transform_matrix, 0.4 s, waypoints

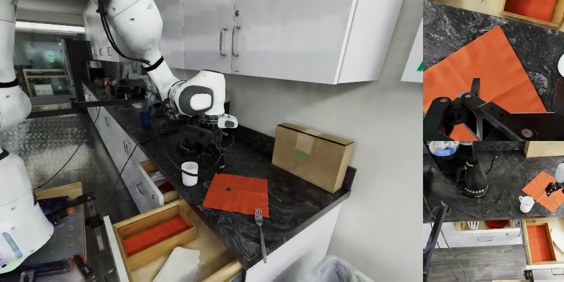R 555 -24 134, 2 1 -100, -24 97 1, 87. Camera 194 -592 511, 50 78 -37, 85 -53 2
matrix: -0.972 -0.236 0.015 0.555 -0.235 0.972 0.014 -0.024 -0.018 0.010 -1.000 0.134; gripper: 0.087

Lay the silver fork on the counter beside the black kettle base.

matrix: -0.801 -0.594 0.081 0.578 -0.589 0.805 0.071 -0.187 -0.107 0.008 -0.994 0.122; gripper: 0.088
